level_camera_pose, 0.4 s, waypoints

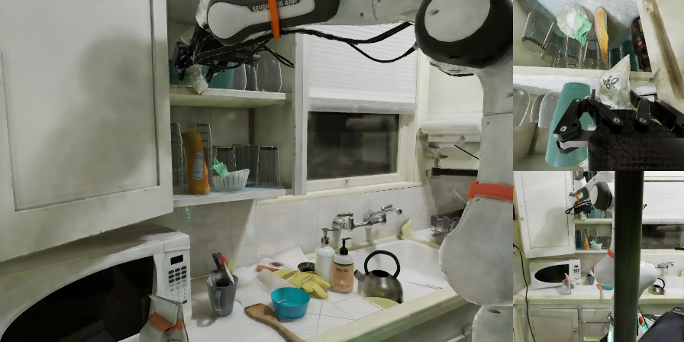R -170 -166 917, -41 60 68, -85 2 -53, 76. Camera 523, 0 10 100, 100 1 0
R458458479459560568415502447076

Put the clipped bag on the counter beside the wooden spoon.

R456457479457559569415500447076
